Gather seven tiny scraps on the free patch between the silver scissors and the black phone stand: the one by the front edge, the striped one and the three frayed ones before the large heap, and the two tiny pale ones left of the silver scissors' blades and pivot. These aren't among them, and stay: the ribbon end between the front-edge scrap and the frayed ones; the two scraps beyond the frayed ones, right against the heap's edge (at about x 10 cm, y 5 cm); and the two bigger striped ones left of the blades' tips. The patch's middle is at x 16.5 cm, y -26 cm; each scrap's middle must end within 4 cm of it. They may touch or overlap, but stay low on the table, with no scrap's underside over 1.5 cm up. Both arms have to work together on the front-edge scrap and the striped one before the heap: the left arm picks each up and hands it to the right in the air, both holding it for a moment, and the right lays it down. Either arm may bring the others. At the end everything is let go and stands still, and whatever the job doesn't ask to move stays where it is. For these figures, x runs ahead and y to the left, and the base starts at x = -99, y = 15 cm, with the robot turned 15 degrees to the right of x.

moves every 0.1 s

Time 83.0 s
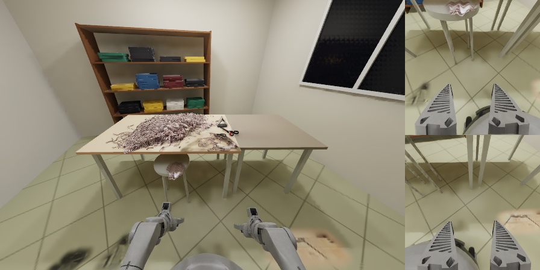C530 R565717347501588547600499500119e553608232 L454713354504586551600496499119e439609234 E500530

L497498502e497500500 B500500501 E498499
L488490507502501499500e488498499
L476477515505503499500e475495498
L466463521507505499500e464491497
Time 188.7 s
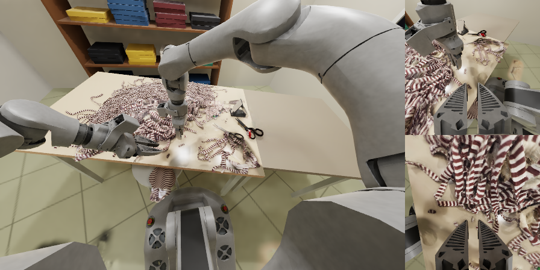C551 R483645363502600501516498599029e542525329 L465621326555577534553499415029e381551223 E490551

R496496499
R496497500
R497498500
R498499500
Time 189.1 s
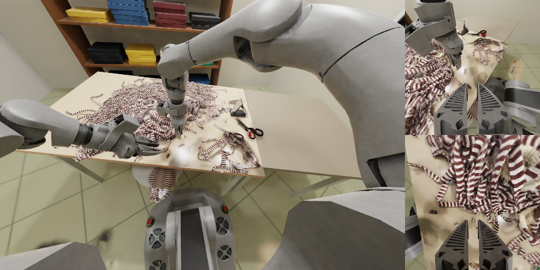C551 R482645363501600501516499599029e542524329 L465621326555577534553499415029e381551223 E490551

hold
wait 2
R499502500499499500493
R499503501499499500493
R500506502500498500500
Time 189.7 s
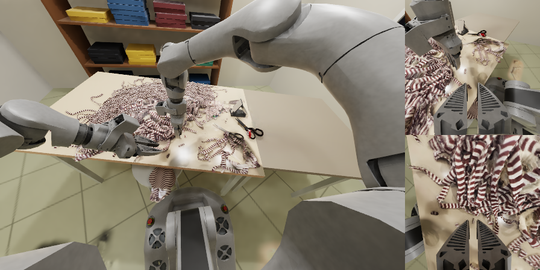C551 R481644363500600500515500599022e542524329 L465621326555577534553499415029e381551223 E490551

R502508501500497499500
R502508500
R501507501
R502506501499498499500
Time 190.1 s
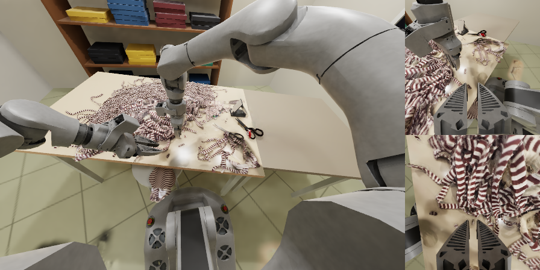C551 R480645363500600500513500599022e541525329 L465621326555577534553499415029e381551223 E490551

R503506500
R503507500
R503507500
R503507501
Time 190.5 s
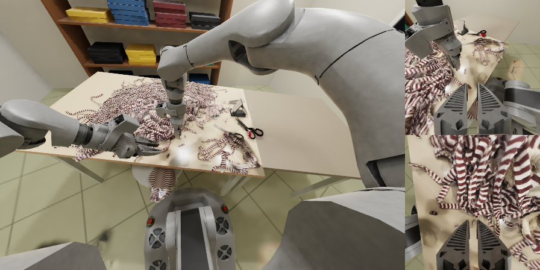C551 R480646363500600499512501599022e541526329 L465621326555577534553499415029e381551223 E490551

R503507502
R503507501
R503507500
R503507500
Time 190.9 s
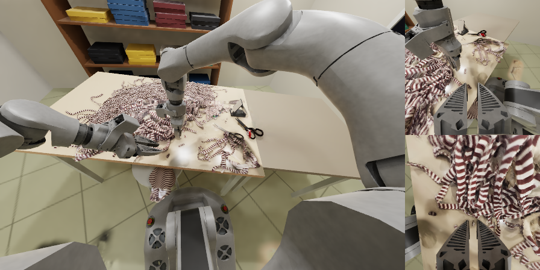C551 R480647363500600499512501599022e540526328 L465621326555577534553499415029e381551223 E490551

R504506501
R504507501
R504506502
R504505502
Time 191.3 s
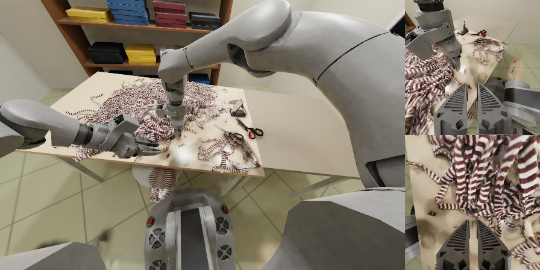C551 R480648363500600499512501599022e540527328 L465621326555577534553499415029e381551223 E490551

R503504501
R503504501
R503504501
R502503500
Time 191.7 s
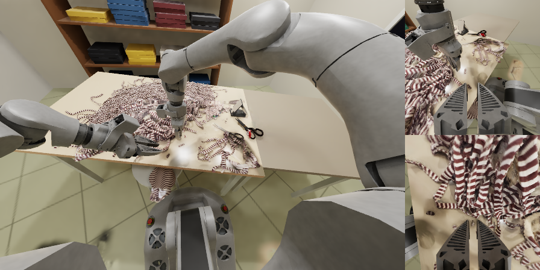C551 R481648363501600499512500599022e540527328 L465621326555577534553499415029e381551223 E490551

R501502499
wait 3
R500502501
R500502501
R500502500
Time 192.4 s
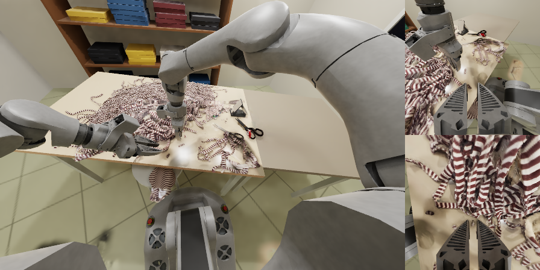C551 R481649363501600499512500599022e540527328 L465621326555577534553499415029e381551223 E490551

hold
R500503500500500500495
R500503500500500500495
R500503499500500500494
R500501499500500500494
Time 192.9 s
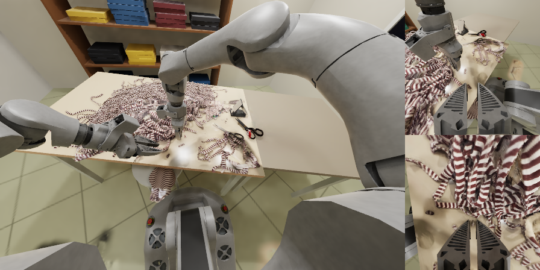C551 R481649363501600500511500599017e540527328 L465621326555577534553499415029e381551223 E490551

R500500500500501500494
R500498500500501500494
R499498499500501501495
R498498498499500501495
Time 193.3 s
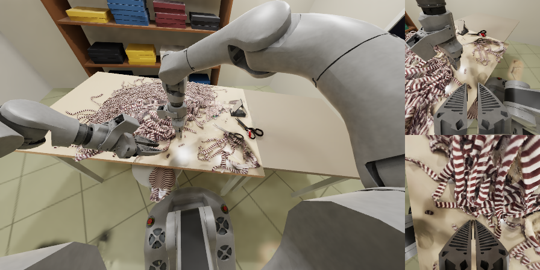C551 R481649363501600500512500599007e541527329 L465621326555577534553499415029e381551223 E490551

R498498499499500500495
R499498502500500500495
R500499502501500500495
R501499501500500500495
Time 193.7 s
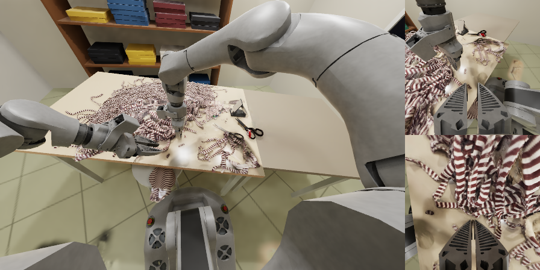C551 R481649363501600500511500599007e541527329 L465621326555577534553499415029e381551223 E490551

R499497500500501500507
R499495501
R499491500
R498488499
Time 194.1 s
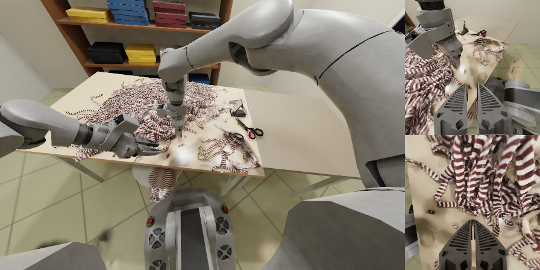C551 R482647363502600501512499599007e541526329 L465621326555577534553499415029e381551223 E490551

R498487499
R498487497
R498492497
R498496498
